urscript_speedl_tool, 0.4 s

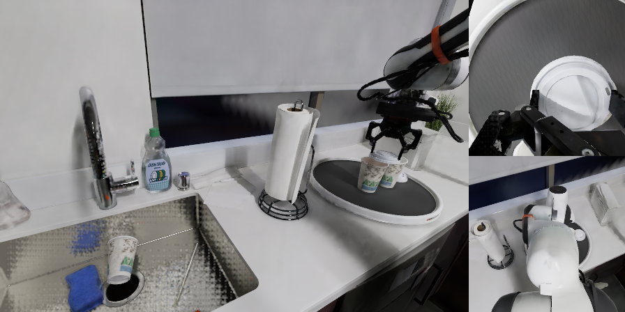R 515 277 693, -1 100 -1, -80 0 61, 70. Camera 450, 2 40 92, 100 -5 0

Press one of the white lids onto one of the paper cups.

speedl(in_tool([-0.027, 0.027, -0.001, 0.00, 0.00, 0.00]), a=5)
rq_move(161)
